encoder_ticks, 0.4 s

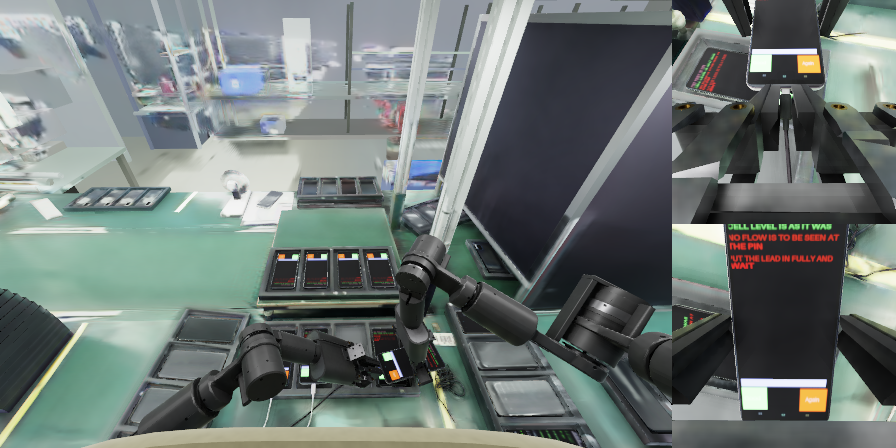R joints -38 86 31 -79 37 111 132, 450 -192 56, 6 -17 -98, -97 -25 -2, 74. L joints -98 -103 150 -97 -11 70 15, 424 -94 73, 18 -67 -71, -97 -25 -2, 9. Torso joints 93. Base. Camera 113 0 753, 80 0 -61, 0 -100 0
1616,3030,2406,1146,2471,3314,3545,74,932,873,3757,940,1928,2840,2215,9,93,0,0,2048

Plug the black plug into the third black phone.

1615,3031,2407,1140,2476,3308,3542,63,924,871,3764,951,1927,2832,2205,2,93,0,0,2048
